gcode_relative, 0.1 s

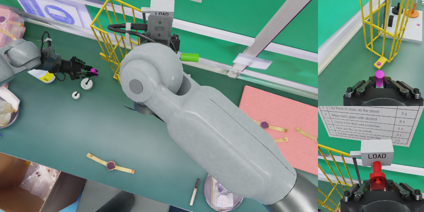R 617 -49 450, 67 15 -73, 22 -98 0, 30. L 569 226 100, 30 -57 -77, -88 -47 0, 17. Camera 295 -137 997, 23 7 -97, 28 -96 0

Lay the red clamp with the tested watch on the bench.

T1 G91 G1 X0.0 Y0.0 Z0.0 A0.0 B0.0 C0.0 S0.0
T2 G91 G1 X0.0 Y0.0 Z0.0 A0.0 B0.0 C0.0 S0.0
